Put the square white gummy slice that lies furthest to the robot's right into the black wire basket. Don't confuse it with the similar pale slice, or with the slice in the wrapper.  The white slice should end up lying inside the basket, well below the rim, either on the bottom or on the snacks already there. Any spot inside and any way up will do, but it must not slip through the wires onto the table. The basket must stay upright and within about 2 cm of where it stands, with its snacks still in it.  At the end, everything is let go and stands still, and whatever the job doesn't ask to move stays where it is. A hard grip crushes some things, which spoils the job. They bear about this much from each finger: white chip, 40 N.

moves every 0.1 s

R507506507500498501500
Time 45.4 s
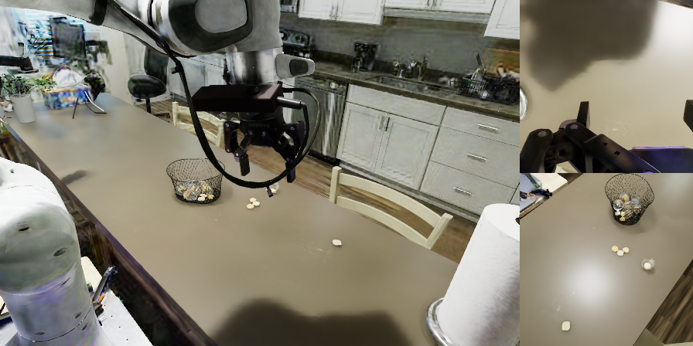C530 R510579376517598493414518548088e397505318

R514512515500496501500
R523520524500494502493
R530526530501493503493
R531526531501493503495
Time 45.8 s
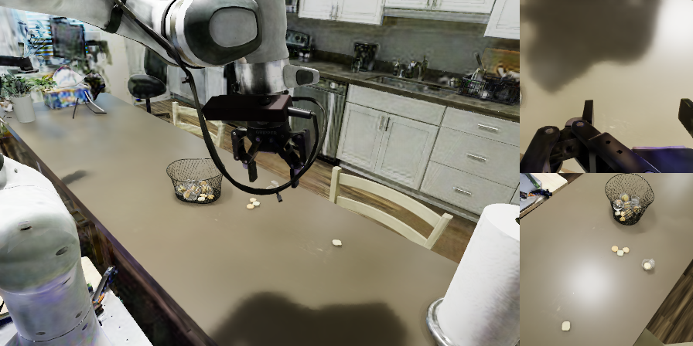C530 R513584381516598494412517544081e402503321

R534525532501493504496
R536523534500493503500
R537523535501493503500
R531517529500495503500
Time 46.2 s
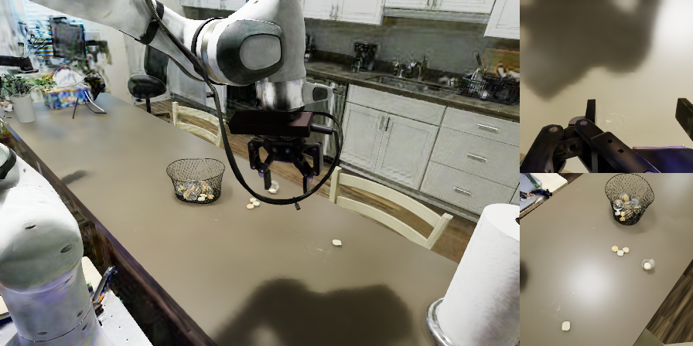C530 R521592389514599495409515538077e413500329

R532519528500494503495
R533520529501493503495
R536522532501492503500
R531518527501494502500
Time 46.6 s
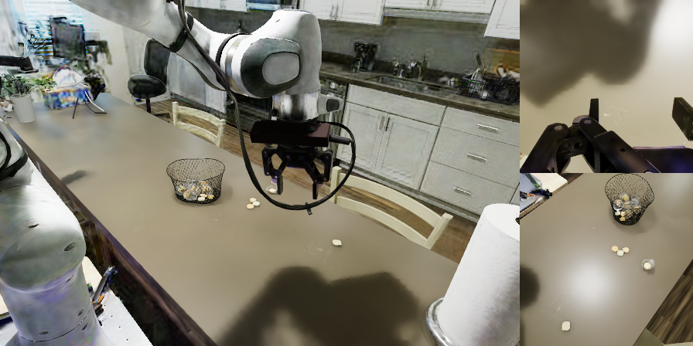C530 R527599396512599496406512533071e423498337

R532520528500494502494
R533522530501493502494
R535525532501492503500
R531520526501493502500
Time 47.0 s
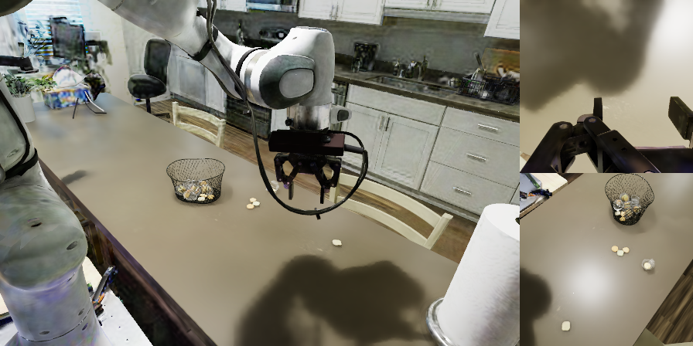C530 R534606403509600497404510527065e431499346

R532522527500493502495
R533524529500493502495
R535526532501492502500
R531521527501494502500
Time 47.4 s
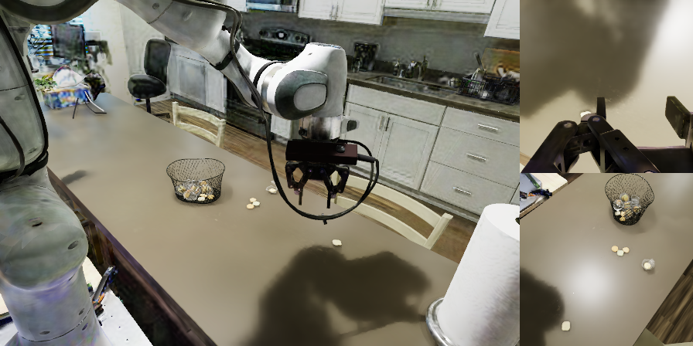C530 R540613410507600498403507521060e440502356

R532524527500494502495
R533526528500493502495
R535529531501492502500
R530524527501493501500
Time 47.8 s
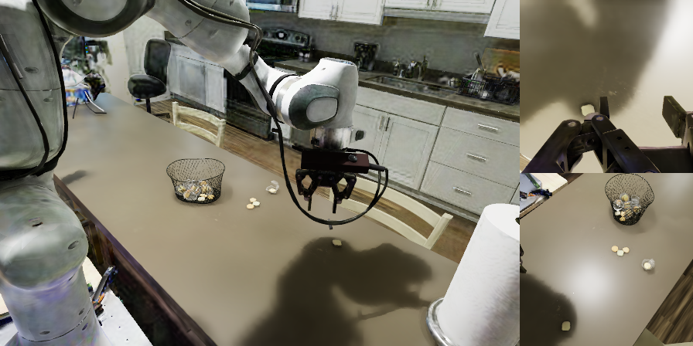C530 R546620416504600498401504515055e448506364

R531527527501494501495
R531529527501494501495
R534531529502493501500
R530526524502494501500
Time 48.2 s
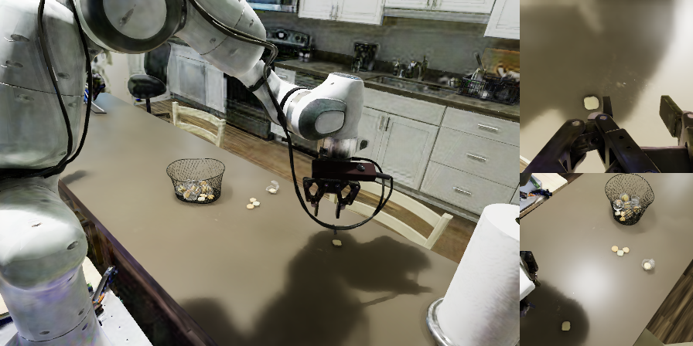C530 R552629422503600498400503509050e455512372

R530529523501495501500
R530532523501495501500
R531536526502494501500
R527529522502495501500
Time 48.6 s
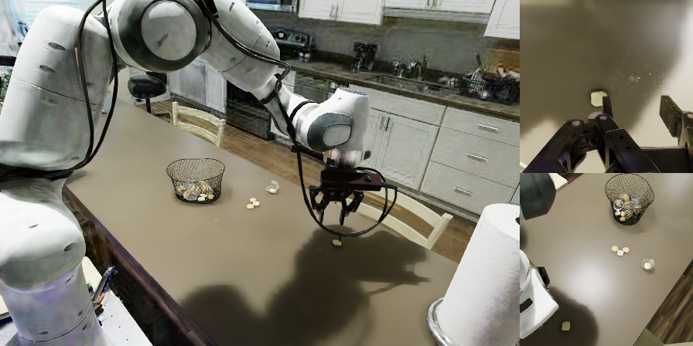C530 R557638428501600498400501505050e462519378

R526531520502496501494
R523529517502496501494
R521527516503496501495
R520524515503497500500
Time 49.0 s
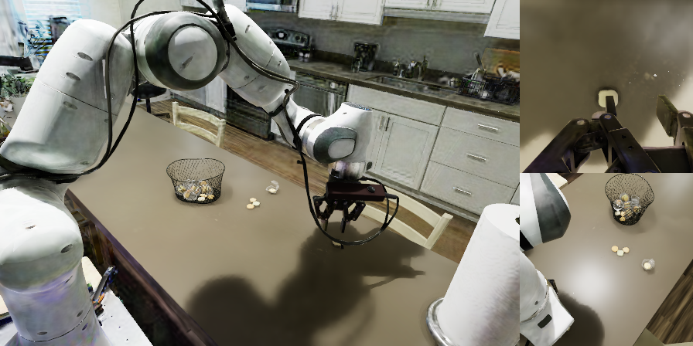C530 R560647431500600498400500501044e467526382

R517517512503498500500
R515514511
R513512509
R512510509
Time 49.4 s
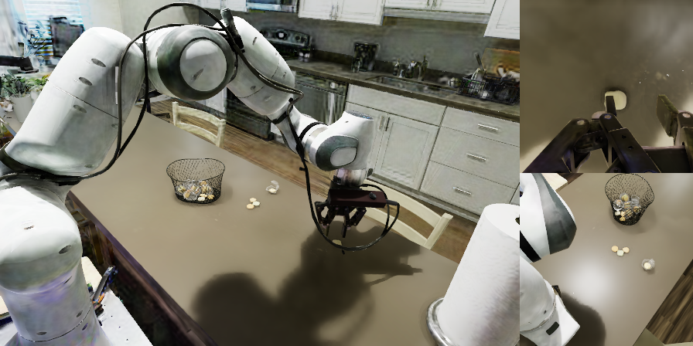C530 R562652432499600498400499501044e470529383

R511510508
R510510507
R510510507
R510510507
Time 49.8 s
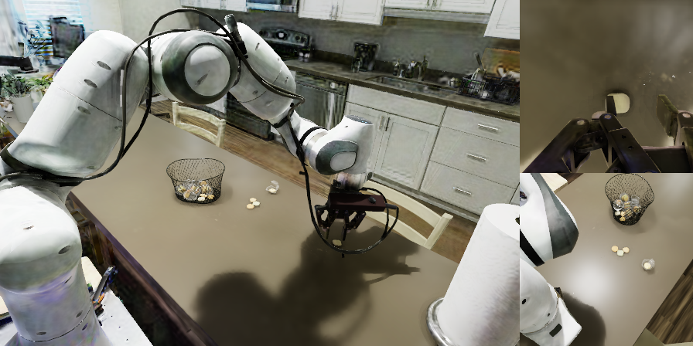C530 R563655433499600498400499501044e471531384

R510507507
R509504507
R509502506
R509500506
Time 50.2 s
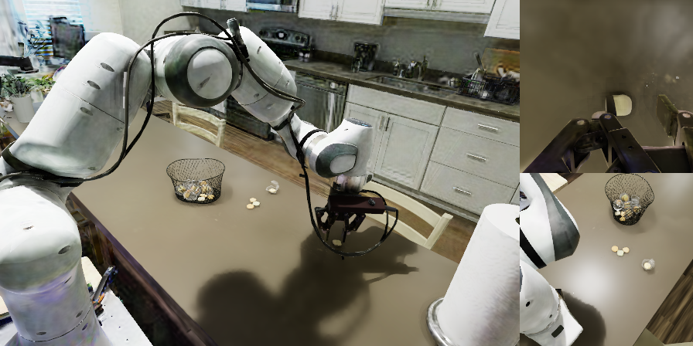C530 R563656433499600498400499501044e472532385

R509500506
R508500506
R507500505
R505501503
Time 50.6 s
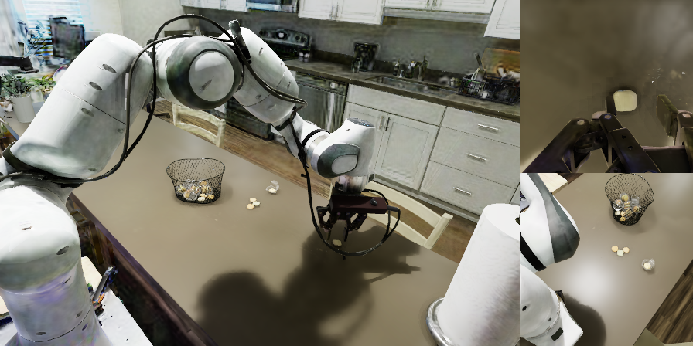C530 R564656434500600500400500500044e473533384

R503501502
hold
hold
hold
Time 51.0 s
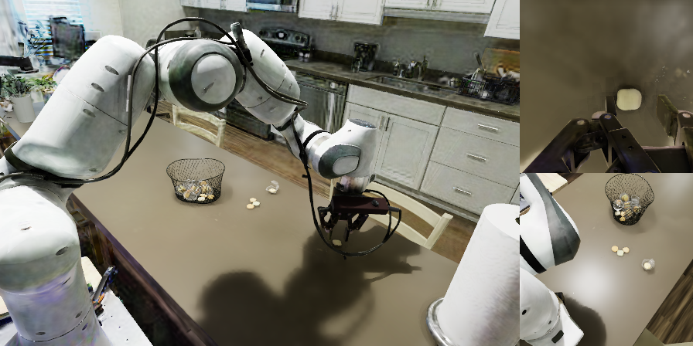C530 R565656434500600500400500500044e473534384

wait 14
R501501500
R503503501
R504505501
R505507502
R507509503
R508510503
R509511503
R508512503
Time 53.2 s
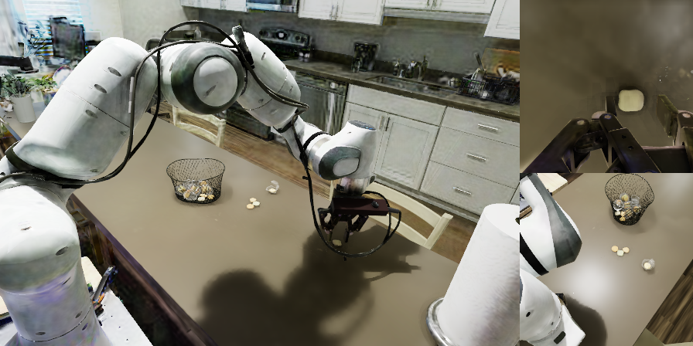C530 R566658435499600500400499500044e474535385

R508512503
R507512502
R507512502
R506511502
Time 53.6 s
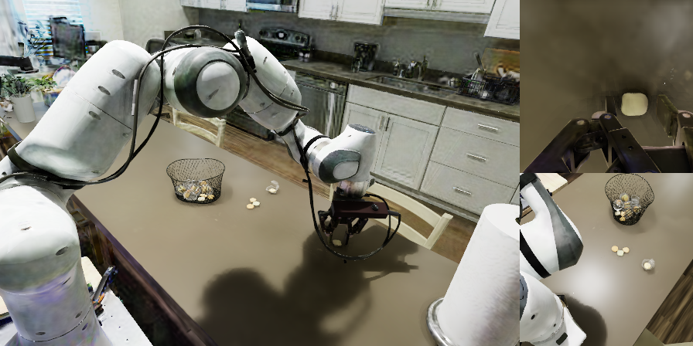C530 R566660435499600500400499500044e475536386

R506511502
R506511503
R506511503
R506511503
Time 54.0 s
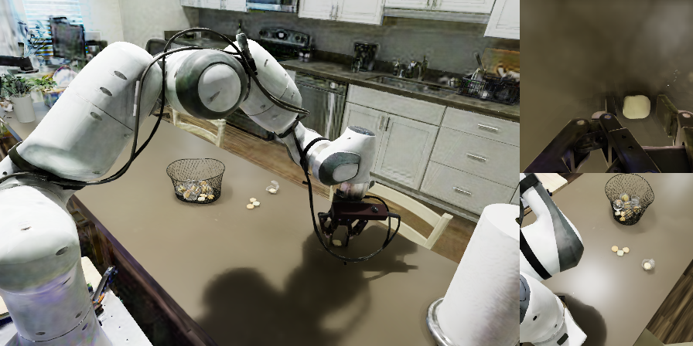C530 R566661435500600500400500500044e475537386

R505514502
R505516502
R504519502
R504522502
R500500500
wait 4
R500499500
R500499500500500500460
R500499500500500500460
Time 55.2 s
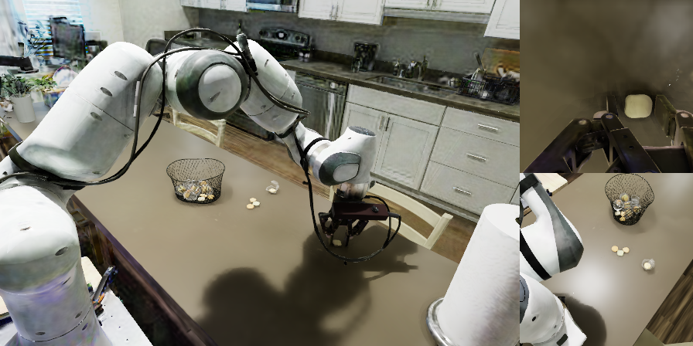C530 R567661435500600500400500500036e475537386

R499499500500500500460
R498500500499500500469
R499500499499500500476
R498500499499500500477
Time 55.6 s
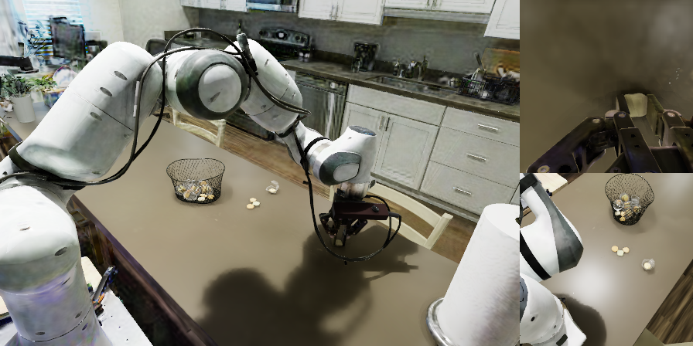C530 R567661435500600500400500500023e475537385

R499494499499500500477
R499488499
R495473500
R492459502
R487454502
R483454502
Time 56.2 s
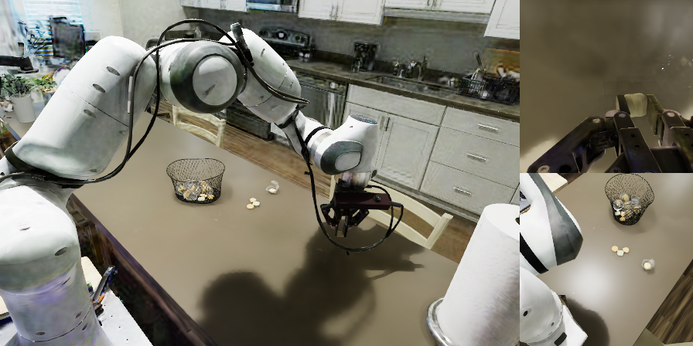C530 R567652437501600502400501499023e473534384

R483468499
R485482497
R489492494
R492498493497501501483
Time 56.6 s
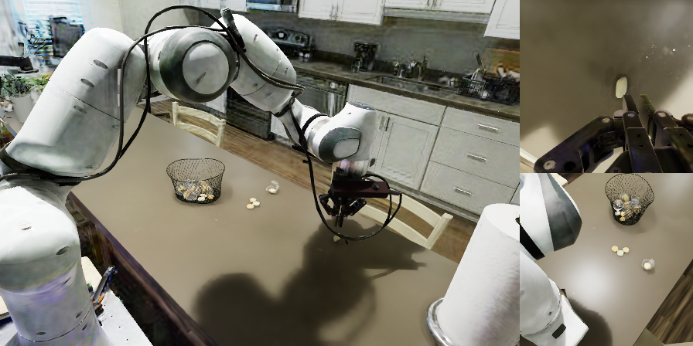C530 R564647438500600502400500499006e471530383

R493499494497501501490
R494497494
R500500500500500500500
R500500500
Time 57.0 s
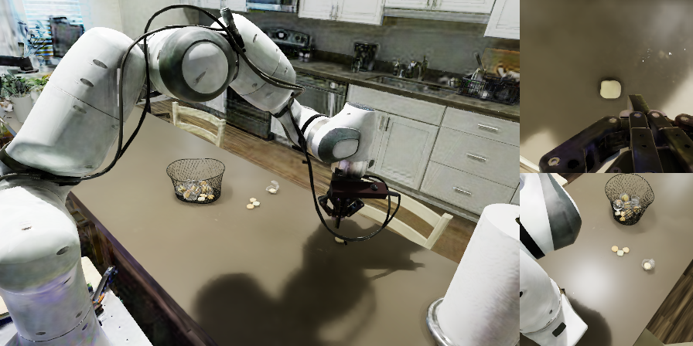C530 R563647437500600501400500500001e470529383

hold
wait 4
R507506502500501500532
R511510503500502500532
R515514504500502500530
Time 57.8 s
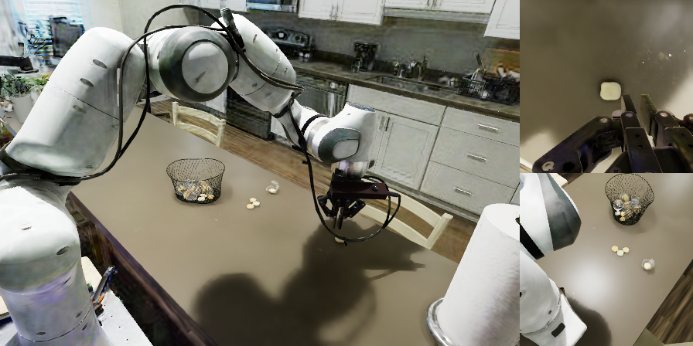C530 R564647437500600500400500500017e471530383

R515515505500502500520
R516517507500502500522
R516517508500502500512
R516517508501503500511
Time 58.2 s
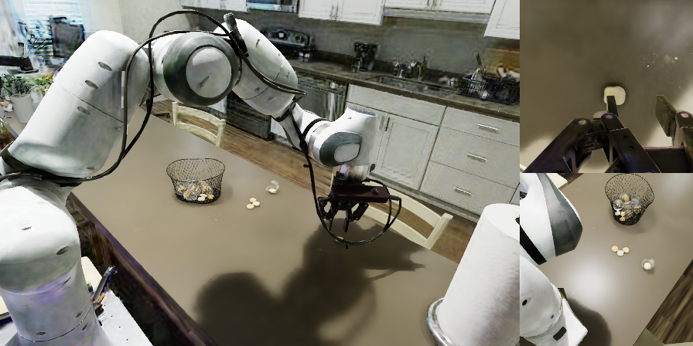C530 R565650437500600500400500500043e472531384

R516517508
R516517508
R516516508
R515514508
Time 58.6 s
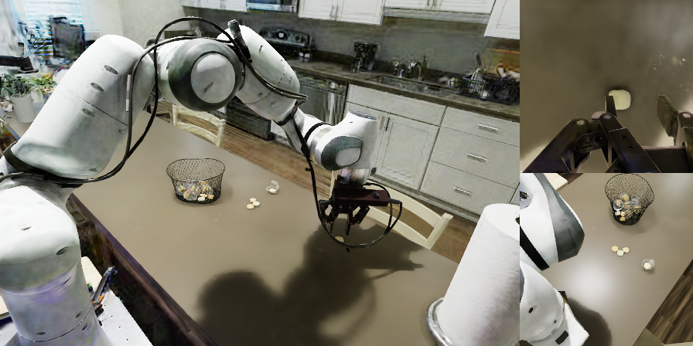C530 R566653436499600499400499501044e473534385

R514512509
R513510509
R512508509
R511508509
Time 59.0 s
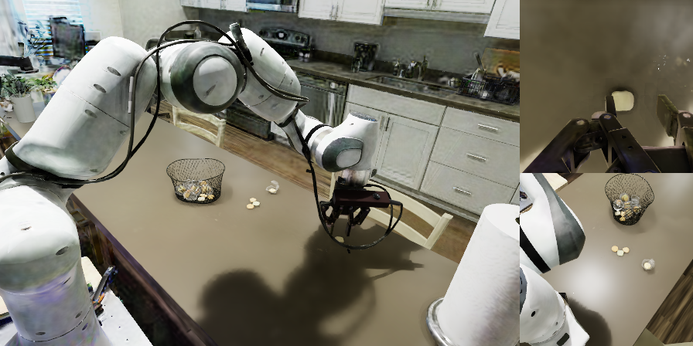C530 R566654437499600499400499501044e474535385

R511507508
R510507507
R508505506
R505502505
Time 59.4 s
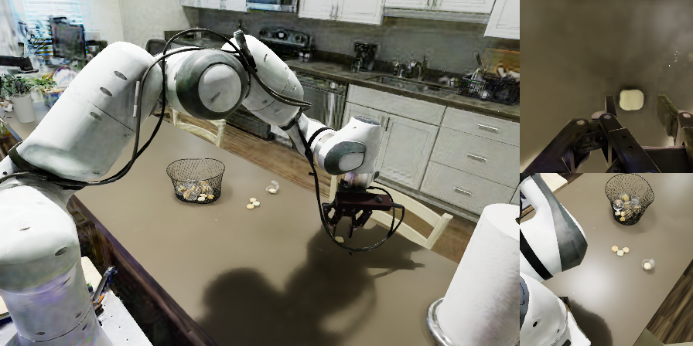C530 R569656438499600500400499503044e475537386

R502499504
R500498502
R498497500
R498498499
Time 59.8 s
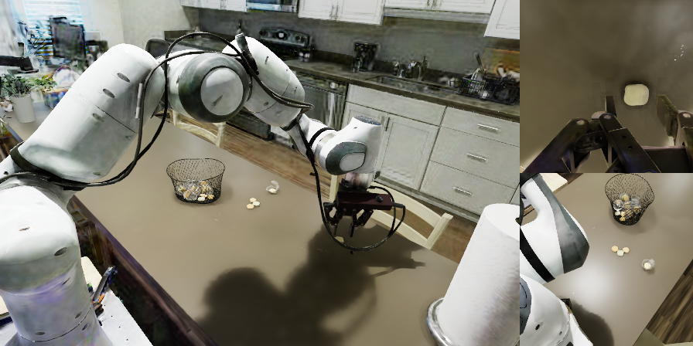C530 R570656439500600501400500503044e476538386

R497499498
R497499498
R497499498
R497499498
R497499498
R497499498
R497499498
R497499498
R497499498
R497498498
R498498498
R498498499
R498498499
R499498499
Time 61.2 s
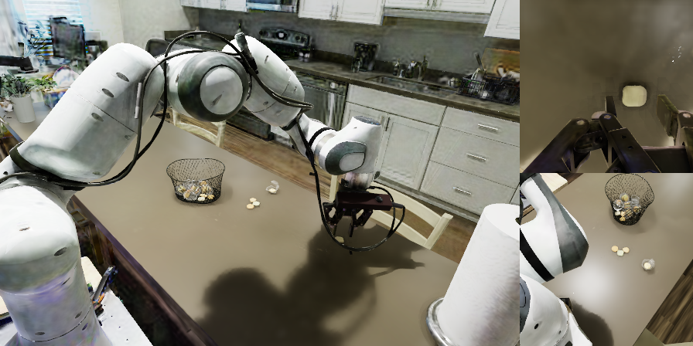C530 R569656439500600501400500503044e476538386

hold
hold
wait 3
R500504500
R500507501
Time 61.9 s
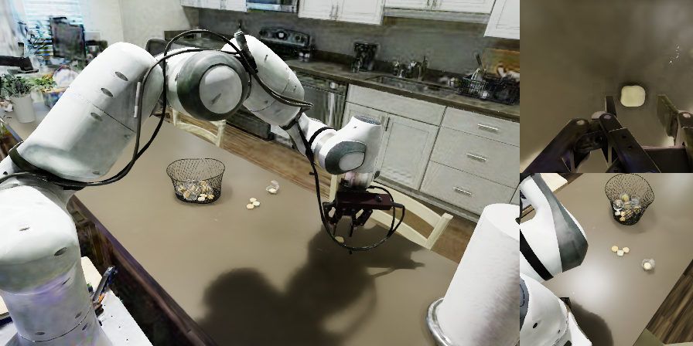C530 R569655439499600501400499503044e475537385

R501507501
R502509502
R503511502499499499500
R504511502
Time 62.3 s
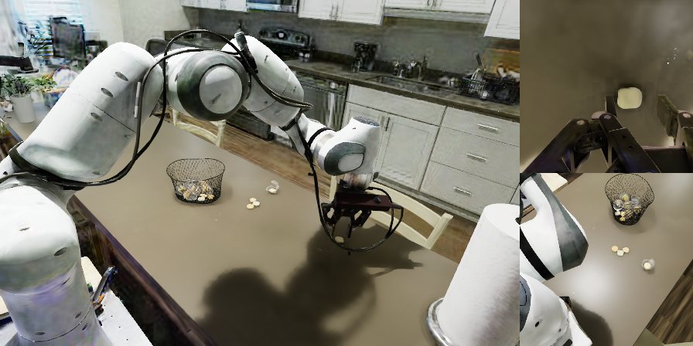C530 R568656439499600501400499503044e475538386

R505513502
R506515503
R506514503
R507515503
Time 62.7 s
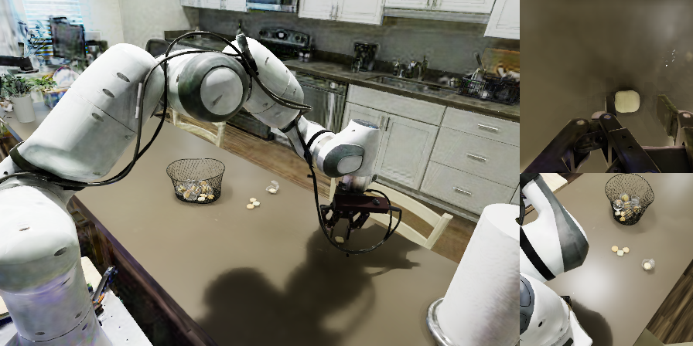C530 R567658438498600500400498503044e476538386

R508516503
R509514504
R510514504500499497500
R511514505501499497500
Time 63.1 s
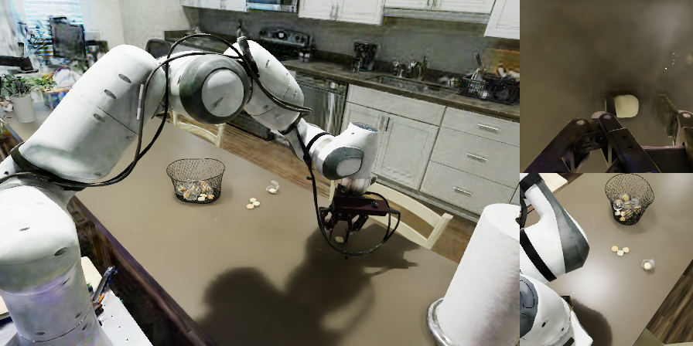C530 R566660438497600500400497503044e476539386

R511515505501499497500
R511515505501499497500
R511516504501499497500
R512515505501499497500
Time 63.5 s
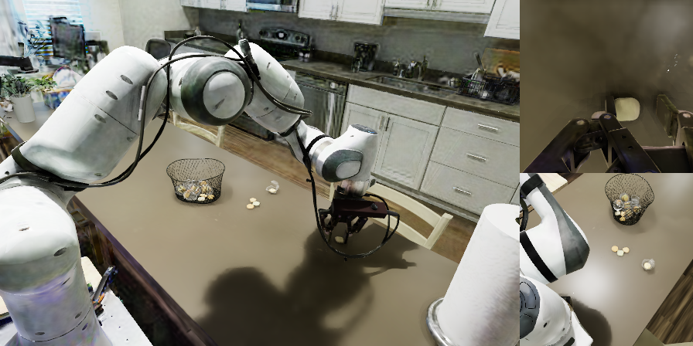C530 R566661438497600500400497503044e476540386

R512516505501499497500
R512518505501499497500
R500500500500500500500
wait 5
R500499500500500500460
R500499500500500500460
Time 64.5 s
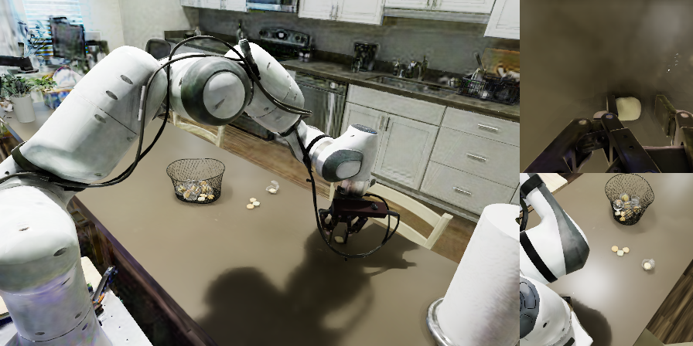C530 R566661438497600500400497503036e476539386

R500499500500500500460
R500500500500500500469
R500501500500500500476
R500500500500500500477
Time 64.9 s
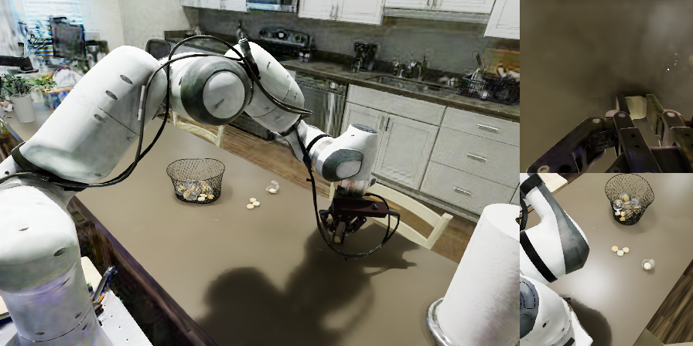C530 R566661438497600500400497503023e476539386

R500494500500500500477
R500488500
R497473501
R494460502
R490456504
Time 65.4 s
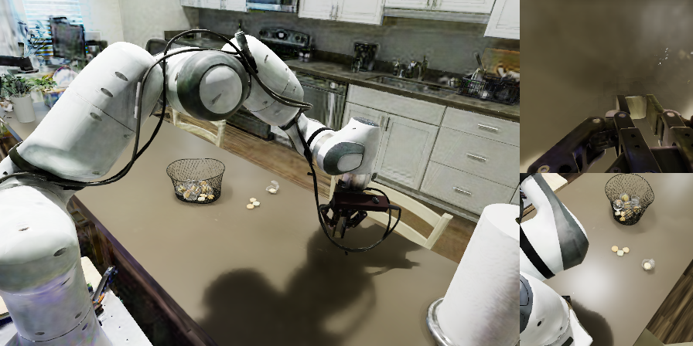C530 R566655439496600501400496503023e475536385

R487458504
R489472502
R492486500
R495496499
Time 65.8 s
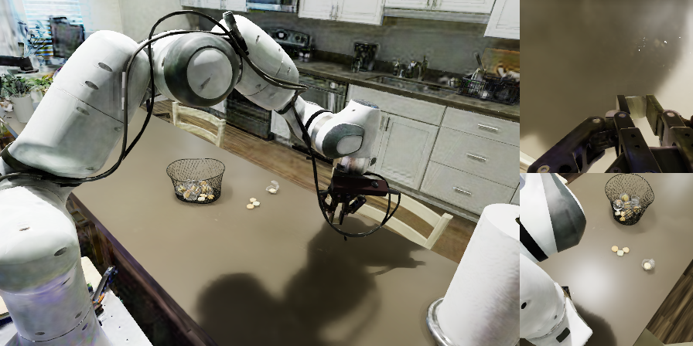C530 R563645440496600502400496502023e472531383

R498501498
hold
R502500500
R504498501
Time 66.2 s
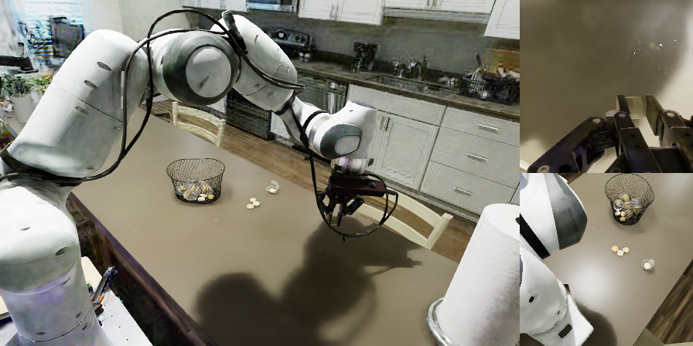C530 R562646440496600500400496503023e471531383

R504498501
R504498501
R503499501
R503499501
